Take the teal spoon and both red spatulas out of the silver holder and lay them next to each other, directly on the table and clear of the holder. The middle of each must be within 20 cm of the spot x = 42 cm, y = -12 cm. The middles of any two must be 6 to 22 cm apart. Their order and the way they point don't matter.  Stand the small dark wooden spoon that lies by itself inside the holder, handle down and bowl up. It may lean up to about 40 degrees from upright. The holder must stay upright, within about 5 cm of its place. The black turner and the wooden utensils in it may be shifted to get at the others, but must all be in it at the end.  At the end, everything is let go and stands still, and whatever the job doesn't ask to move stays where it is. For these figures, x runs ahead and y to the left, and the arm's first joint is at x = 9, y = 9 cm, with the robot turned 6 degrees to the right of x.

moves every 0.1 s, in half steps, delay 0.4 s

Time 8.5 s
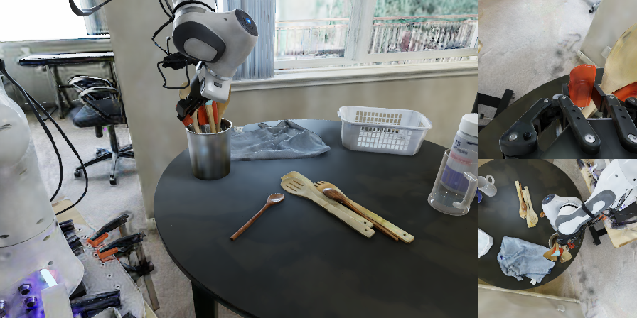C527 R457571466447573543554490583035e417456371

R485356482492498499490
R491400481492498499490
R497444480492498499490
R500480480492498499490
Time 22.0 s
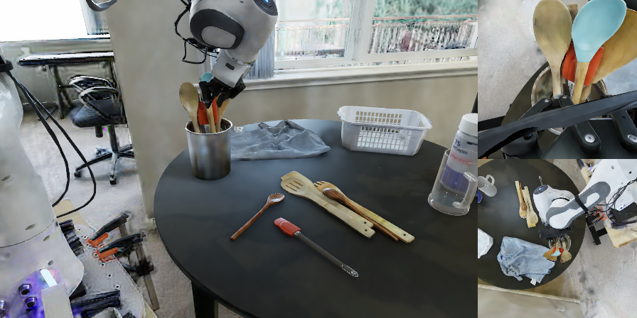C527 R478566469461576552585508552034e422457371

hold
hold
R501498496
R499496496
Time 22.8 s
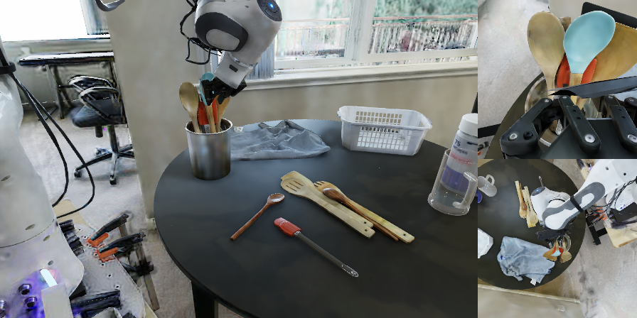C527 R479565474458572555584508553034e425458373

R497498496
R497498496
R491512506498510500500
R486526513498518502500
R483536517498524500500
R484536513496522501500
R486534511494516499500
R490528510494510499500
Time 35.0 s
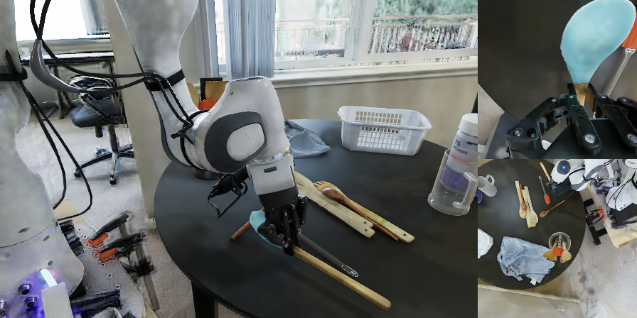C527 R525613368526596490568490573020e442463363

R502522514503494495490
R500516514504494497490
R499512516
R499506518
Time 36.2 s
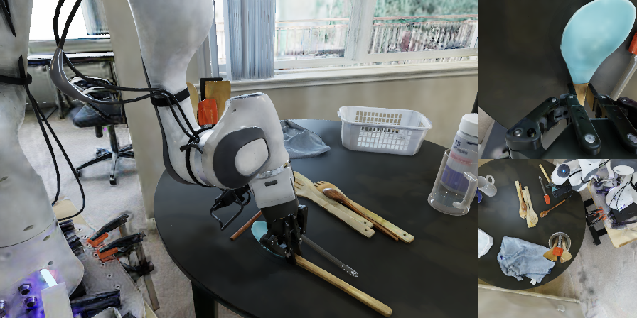C527 R527619369528595490566489574020e447468369

R496498499
R494498499
R496498501
R496498501
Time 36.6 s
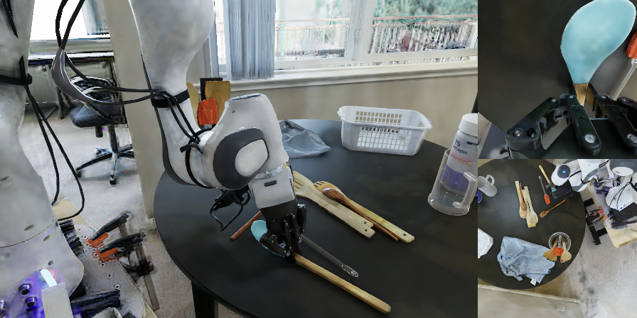C527 R527619369528595490566488574020e448468369

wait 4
R500496500500500500518
R500496500500500500518
R500496500500500500518
R500496500500500500511
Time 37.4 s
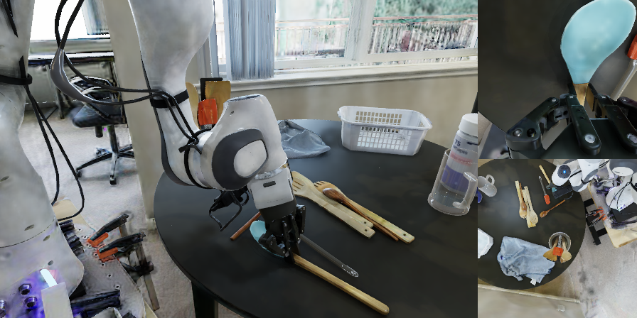C527 R526620369528595490566488574020e448468369

hold
hold
hold
hold
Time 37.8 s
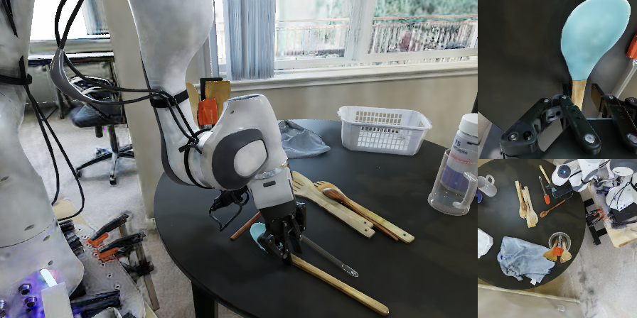C527 R526619369528595490566488574036e448468369

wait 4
R491466506505504505500
R491458506507504505500
R484418511512508510500
R472414527514510512500
R458420550517510513500
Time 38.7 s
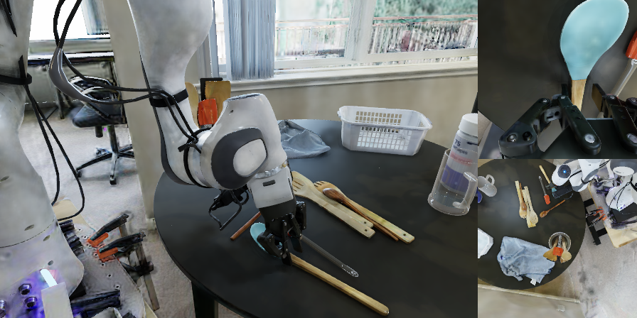C527 R526619370528596491566488574037e447467368

R449432566517510515500
R444448575519510515500
R446458576519510515500
R450462576519510515500
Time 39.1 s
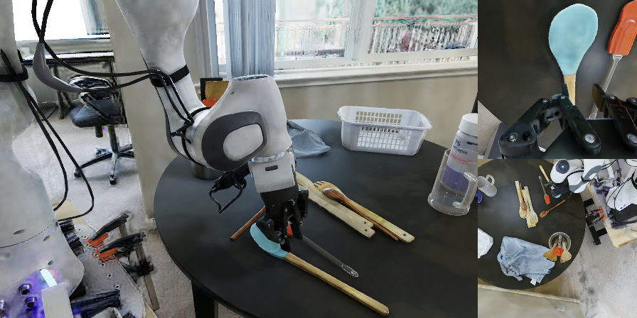C527 R525610373524597495571486570037e440462361

R452464575519512513500
R455462577519512513500
R455462579519512513500
R456460583519512515489
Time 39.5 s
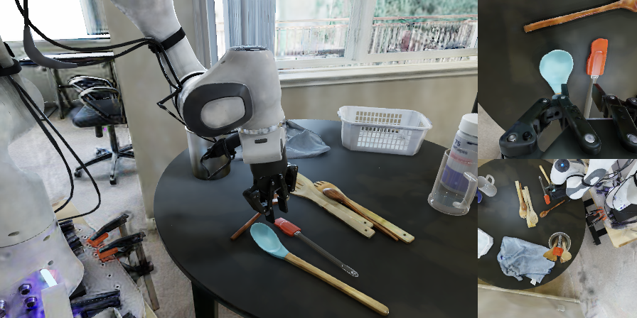C527 R517602385516599503575486564037e429457361

R456460587521512515489
R459458589521512513491
R461458592522510512500
R464456594523512514500
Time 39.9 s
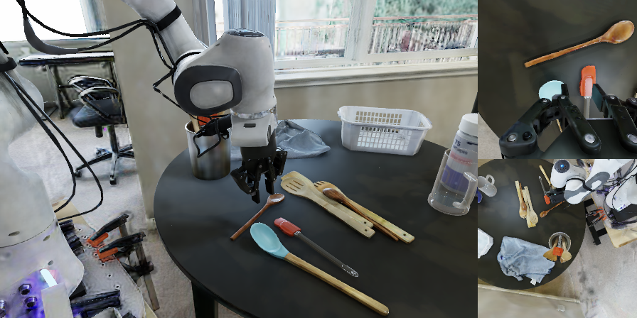C527 R511597396510599511581486558036e422456363

R464456596523512514500
R466456597523512514500
R467456599523514514500
R467456599523516514500
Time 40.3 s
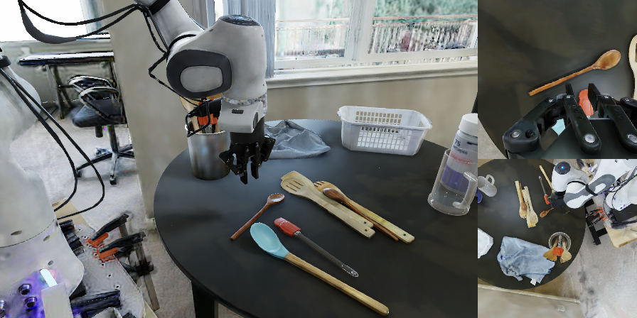C527 R503591407504598519585487551026e415454364

R465454602523516514500
R465454602521516517500
R465454602521516517500
R465454602521518517500
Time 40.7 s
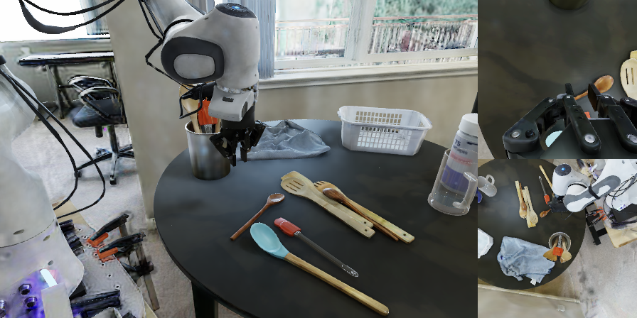C527 R497586419498596528588488546026e410454364

R465454602523518516500
R465454600523518516500
R465456602523518516500
R465458602521518517500
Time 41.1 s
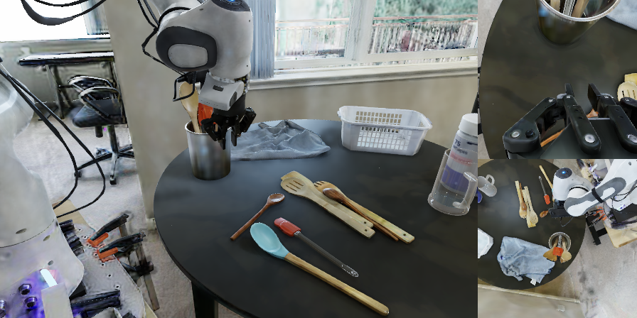C527 R490580431494593537591490540026e407453364

R468462597521516517500
R477470577517514513500
R486488568514512512500
R490500559512510510500
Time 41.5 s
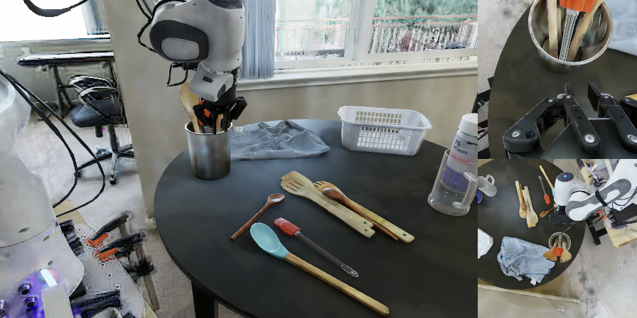C527 R484574444491588546594493533026e404453364

R492510558510510510500
R498516555510510508500
R503520552507510507500
R508518547507508505500
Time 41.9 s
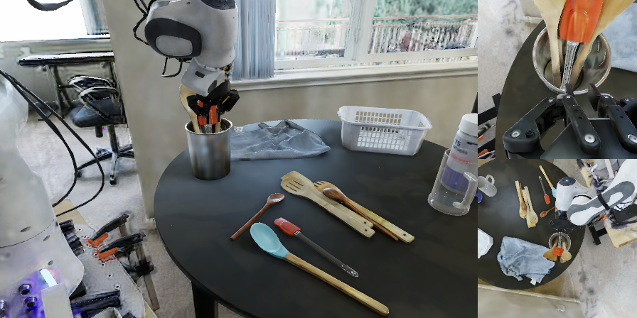C527 R479571453488585552596496529026e403453365

R510518547507508505500
R512516545507508503500
R512516545507508503500
R512516545507506503500
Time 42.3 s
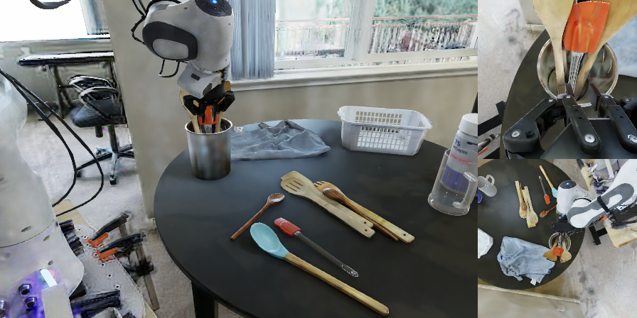C527 R476572457486583554596498527026e404453365

R513512538506506501500
R516510534506506501500
R517508529506506501500
R517506527506504499500
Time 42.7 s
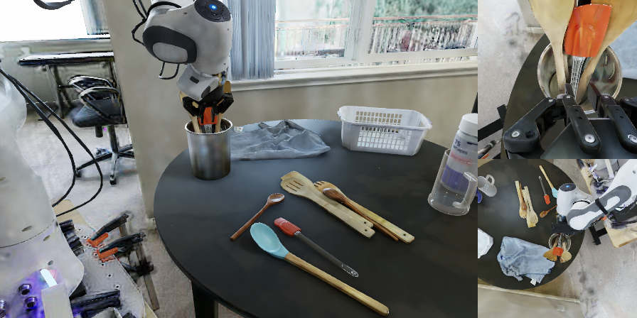C527 R475574459486582555597499526026e406454366

R517506527504504499500
R517506527504504499500
R514508524
R511508516
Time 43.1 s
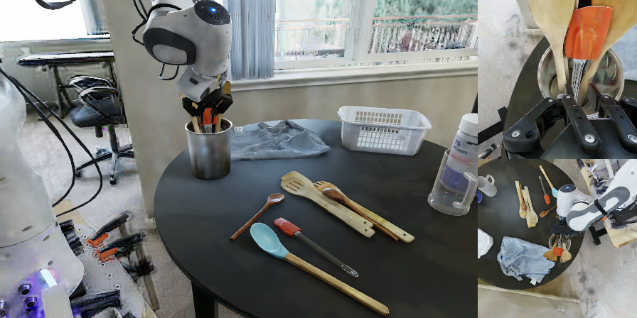C527 R474574460486582556597500525026e407454367

R508504509
R503500504
hold
R500496498
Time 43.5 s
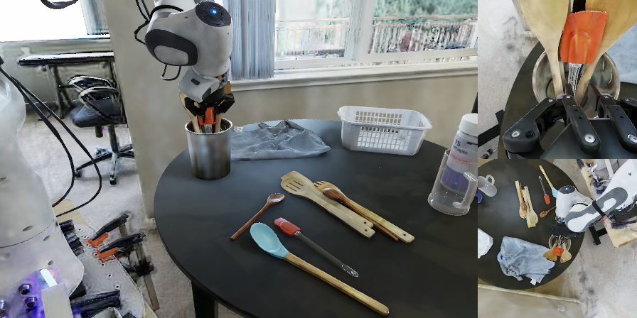C527 R476575463487581557597499523026e409454368

R497496496
R497496496
R497496496
R497496496
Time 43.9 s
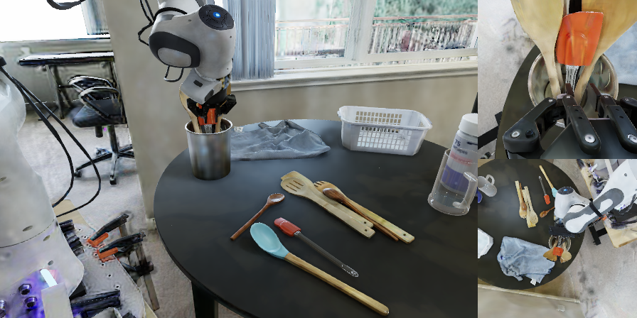C527 R477576464487581558597499523026e411454369

R497496496
R497496496
R497498496
R497498496
R497500494
R497502494
R497502494
R497502494
R497502496
hold
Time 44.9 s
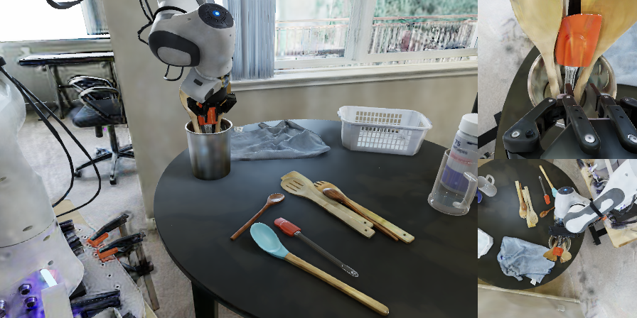C527 R477575464487581558597499523026e410454369

hold
hold
hold
R495520517
R491538528500502502500
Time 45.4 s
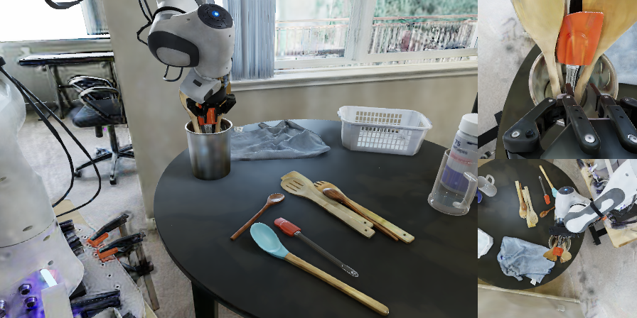C527 R476575464487581558597499523026e410454369

R489552539
R491558540
R497556539501500504500
R504540534
R512532534
R514528534
R512526534
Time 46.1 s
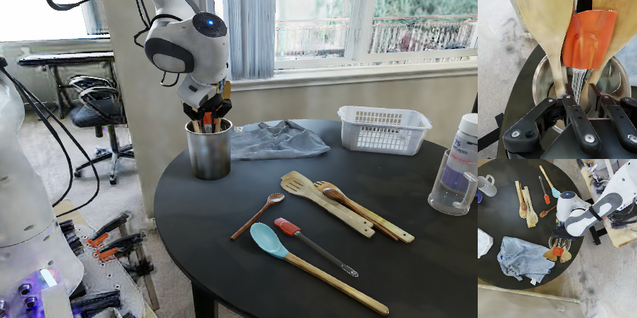C527 R473580467487581557598500522026e413455371

R510526535
R510526535
R510526533
R510524533
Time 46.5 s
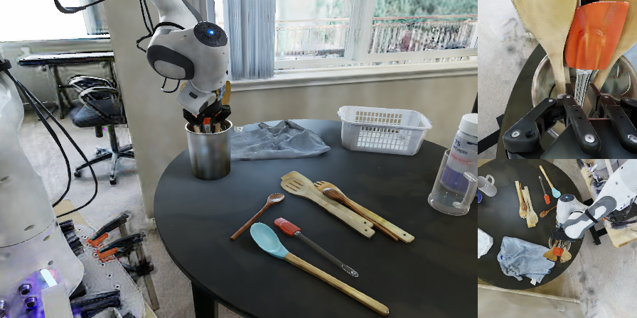C527 R472584469486581557598501522026e417456373

R511520529
R513516526
R512512522
R512510522
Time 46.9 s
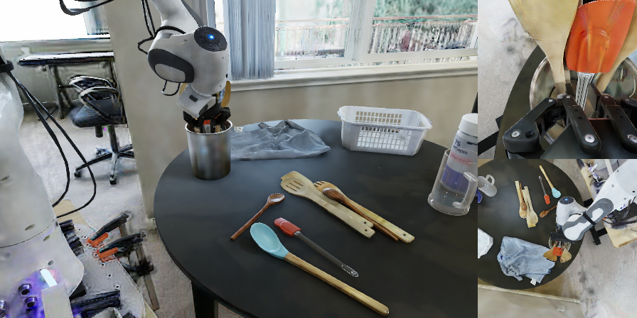C527 R472587470486581557597501522026e419457375

R512510520
R512510520
R509510519
R507508515
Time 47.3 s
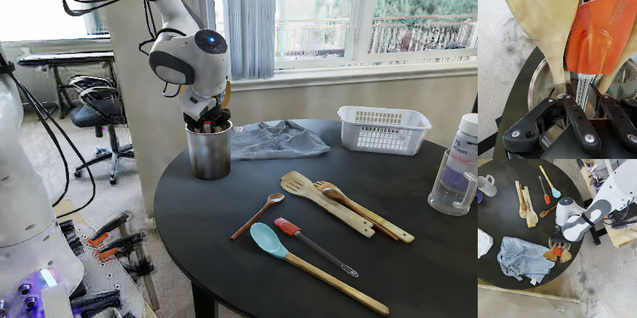C527 R472588471486581557597501522026e420457376

R502508510
R499506506
hold
R501496496
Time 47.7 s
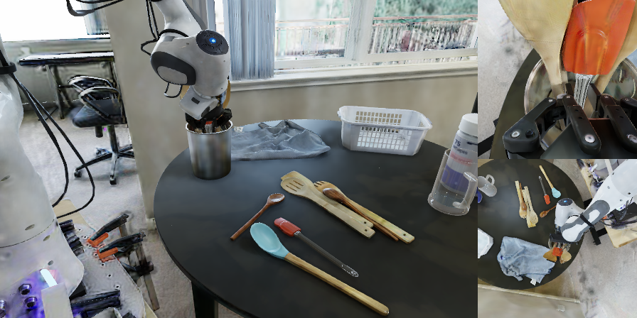C527 R473588473486580558598501522026e422458376

R501492494
R501492494
R501492494
R501492494
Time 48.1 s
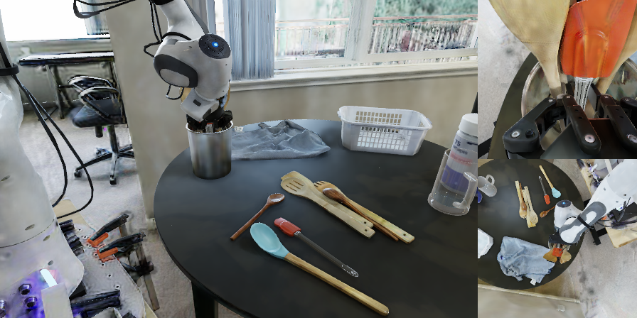C527 R473590474486580558597501522026e424459378

R501492494
R499494494
R499496494
R497498492
R497500492
R497502492
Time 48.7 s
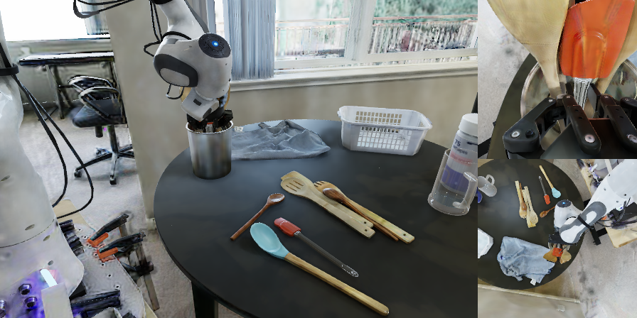C527 R474589475486580558597501522026e424459377

R497502492
R497502496
hold
hold
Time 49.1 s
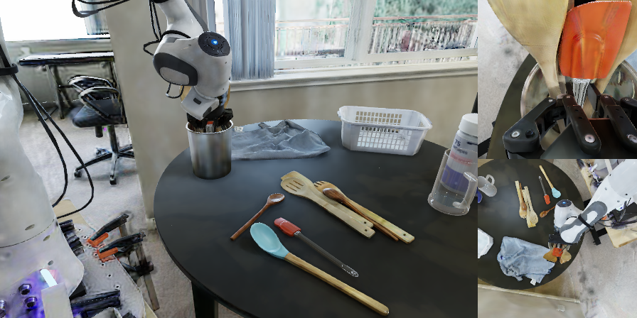C527 R474589474486580558597500522026e423459377

hold
hold
R498498500500500500473
R498498500500500500473
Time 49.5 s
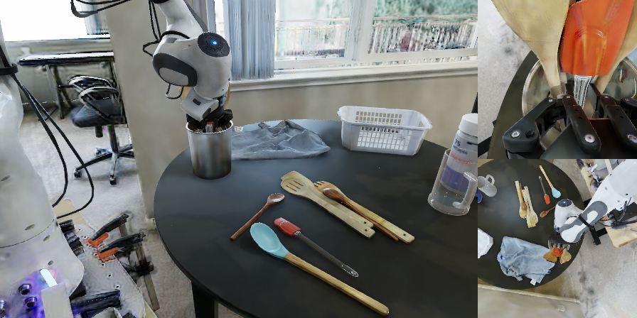C527 R474589474486580558598501522026e423459377

R498498500500500500475
R498500500500500500481
R498500500500500500481
R498500500500500500481
hold
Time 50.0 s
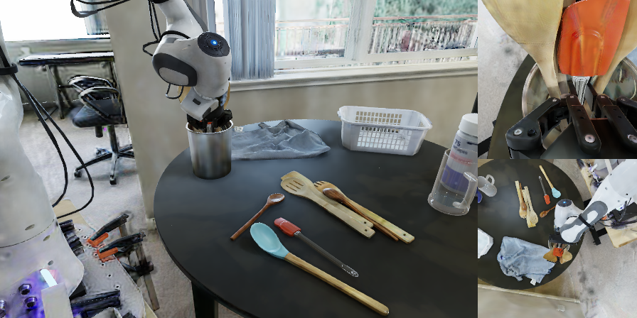C527 R474589474486580558598500522018e423459377

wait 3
R503454506
R510410510
R510368512
R510344512
R508336511
R505340507
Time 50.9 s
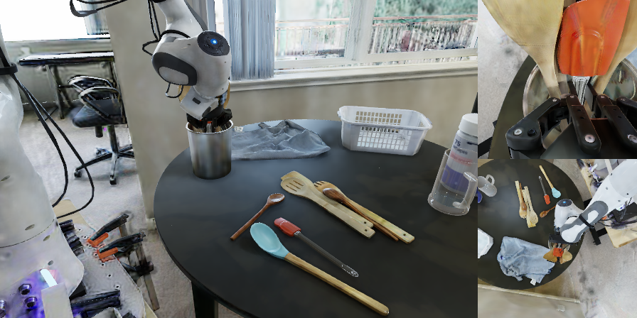C527 R473587474486580558598501522018e421458376

R505346507
R509350506
R513398504
R516444499
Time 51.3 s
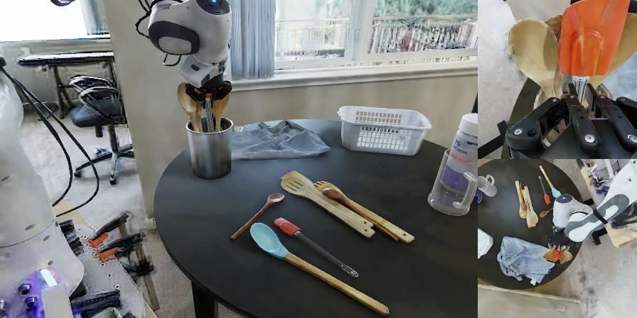C527 R474565477486579559597501522018e410455369

R518484497
R520504498494500501490
R522508500494500501490
R522508500
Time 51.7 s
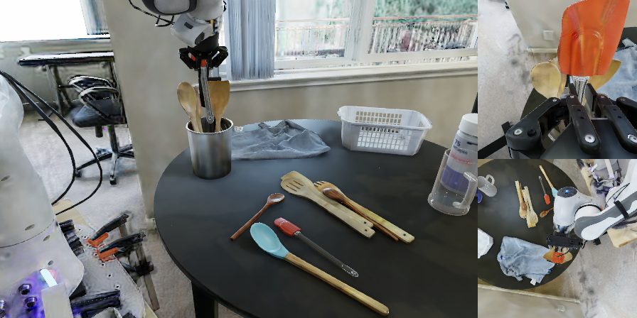C527 R472544478486579560597500522018e399453363

R521506504
R516502507
R510500508
R503500508
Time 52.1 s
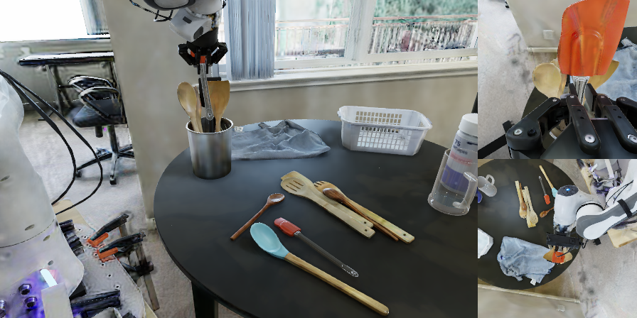C527 R472543477487580559598500522018e398453363

R501498504
hold
hold
hold
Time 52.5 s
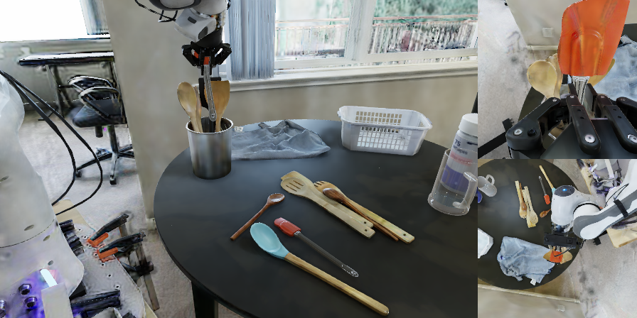C527 R475544477486580558598501522018e400453364

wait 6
R503510471493494495490
R510522443486488490490
R518532420479484487490
R516526430484486489490
R515528424484484489490
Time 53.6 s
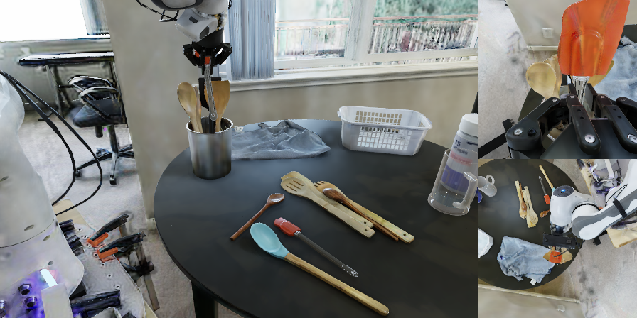C527 R475544478486581557597501523018e401453364

R514532418483480487490
R516536408481478485490
R511528427486482488490
R511528427485482486490
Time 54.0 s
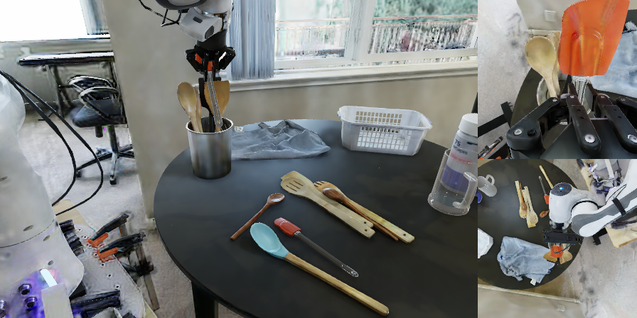C527 R477547469486586549596499528018e400453364

R512530421483480485490
R515534410481476483490
R509526427486482488490
R509528427486480488490
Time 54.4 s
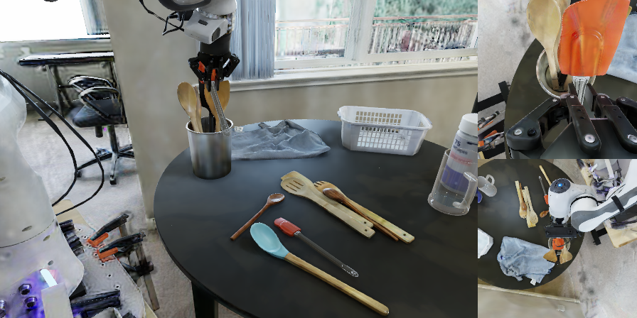C527 R480552458488591539593497536018e399453363

R511532423484478489490
R515538412481476485490
R510528431486482488490
R512530429488482488490
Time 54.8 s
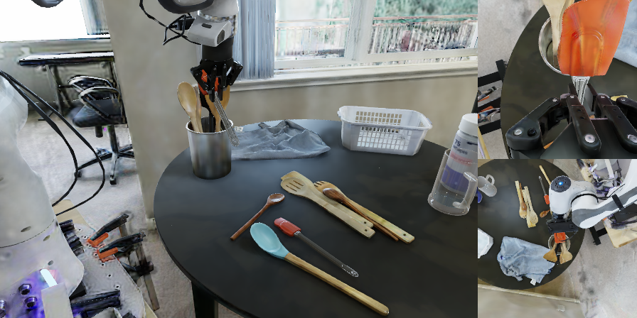C527 R483556448491595529590495544018e398453362

R513532425488480488490
R519538413485478486490
R515532434490482488490
R517534434489482486490
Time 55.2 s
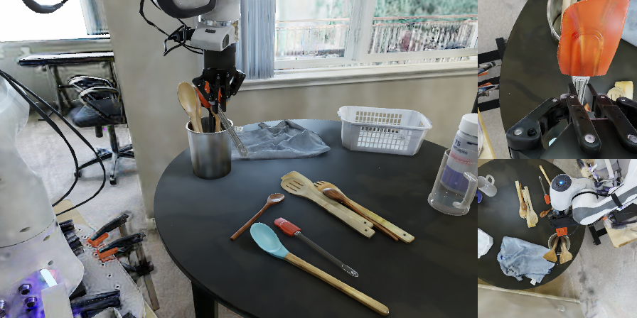C527 R486561437493598519586496551018e397453362

R518538432487480486490
R523542421485478484490
R517534438490482488490
R519536438492482487490
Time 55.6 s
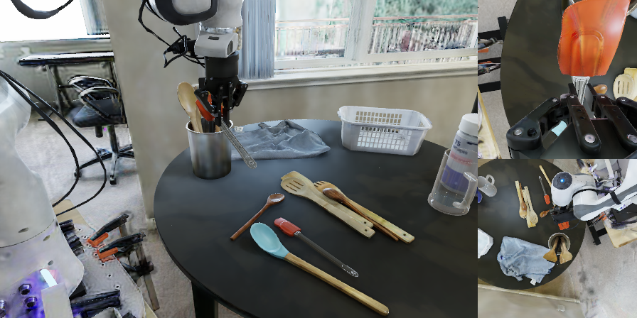C527 R488565426496599511582497557018e397453361

R521540433492480487490
R523546423489480486490
R518538440492482489490
R518540440492482489490
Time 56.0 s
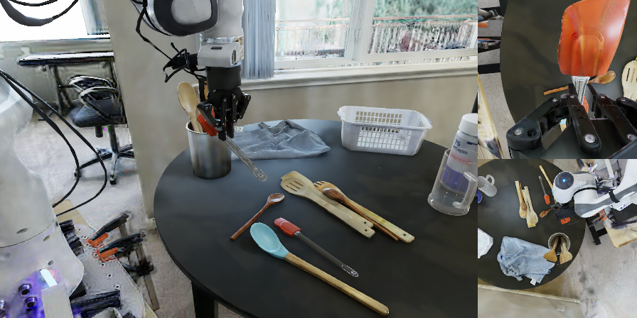C527 R491570416500600503578498562018e397453361

R521542437490482490490
R524550429490480490490
R519544446493484493490
R519548446493484493490
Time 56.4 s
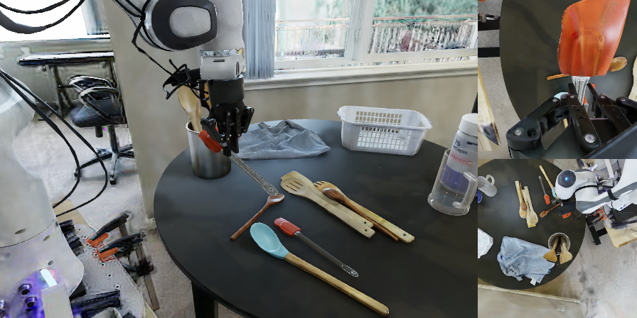C527 R494576406505600497574499567018e397453361

R522552443493482493490
R527560432492480491490
R520550450495484495490
R519552448495484495490
